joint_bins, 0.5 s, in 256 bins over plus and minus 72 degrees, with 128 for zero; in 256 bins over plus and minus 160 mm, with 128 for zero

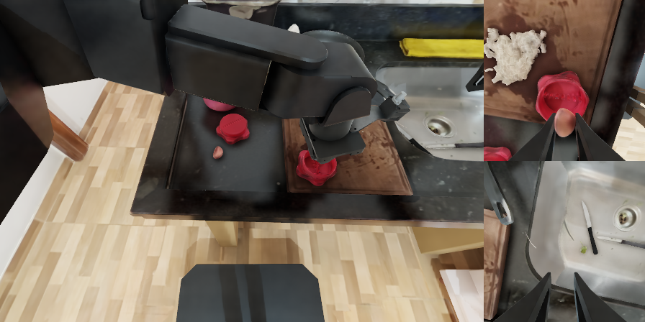R joints -67 73 71 -94 -84 -8 72, 556 -438 127, 28 6 -96, 21 -98 0, 24. L joints 82 -4 -99 106 82 22 -70, 424 -120 84, 3 -21 -98, -99 -14 0, 21. Torso joints 44. Base. Camera 217 26 418, 50 1 -86, 0 -100 -1

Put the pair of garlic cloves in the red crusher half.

128 128 128 128 128 128 128 63 128 129 126 128 128 128 129 42 128 128 128 128
